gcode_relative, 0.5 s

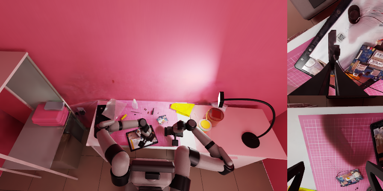R 310 -174 139, 2 2 -100, 1 100 2, 89. L 300 14 56, 0 -1 -100, 52 85 0, 7. Camera -114 31 1275, 57 2 -82, 4 -100 0

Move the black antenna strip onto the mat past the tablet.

T2 G91 G1 X156.4 Y41.4 Z-5.3 A-2.6 B-2.6 C46.2 S2.1
